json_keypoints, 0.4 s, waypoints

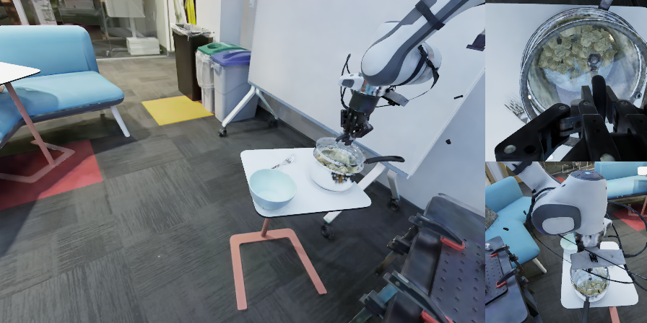R 466 -311 176, 0 1 -100, -84 55 1, 13. Camera 304 454 561, 49 -64 -60, -74 -66 10
{"arm": {"points": [465.8, -311.9, 296.3, 479.2, -319.8, 176.2, 451.9, -302.0, 176.4]}}

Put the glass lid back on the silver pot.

{"arm": {"points": [468.3, -313.0, 295.6, 476.5, -317.7, 175.6, 459.6, -306.6, 175.7]}}
